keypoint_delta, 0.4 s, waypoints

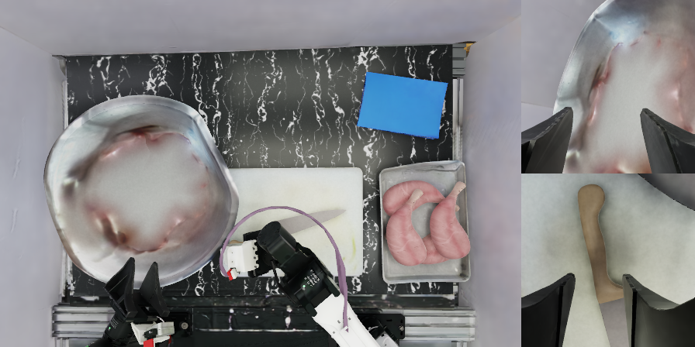R -5 765 -197, -60 80 -7, -10 1 99, 47. L -272 674 -230, 48 15 86, 46 79 -40, 65. Camera 852, -1 100 -2, 100 1 0

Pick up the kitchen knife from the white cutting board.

R482502507510499484494500472 L497500500508498492526498489
